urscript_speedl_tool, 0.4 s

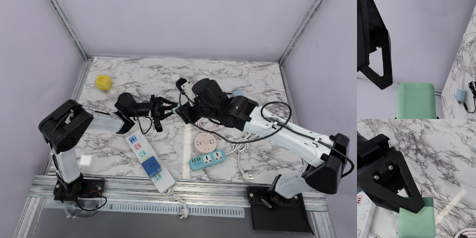R 15 617 380, -56 67 49, 72 9 69, 63. L -22 669 406, 100 -10 -1, 9 97 -21, 26. Camera 872, -1 88 47, 100 1 0

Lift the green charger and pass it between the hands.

speedl(in_tool([0.026, -0.004, -0.144, 0.20, 0.43, -0.13]), a=5) # right
rq_move(71) # right
speedl(in_tool([0.028, -0.052, 0.013, 0.18, -0.15, -0.11]), a=5) # left
rq_move(255) # left
